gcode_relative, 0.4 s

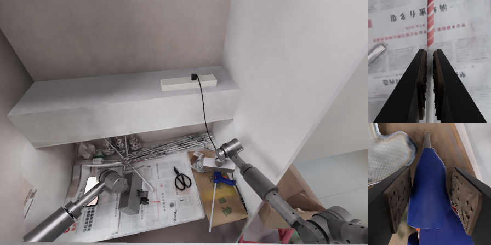R 616 -192 47, 33 -14 -93, -18 -98 8, 35. L 433 175 75, 10 -33 -94, -99 -6 -9, 5. Base. Camera 80 -1 900, 74 0 -68, 0 -100 1

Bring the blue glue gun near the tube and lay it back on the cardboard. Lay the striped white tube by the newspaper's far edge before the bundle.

T1 G91 G1 X-0.1 Y-0.7 Z10.0 A0.0 B0.0 C-0.1 S0.0
T2 G91 G1 X20.0 Y-3.6 Z4.4 A0.3 B-2.3 C0.7 S1.4
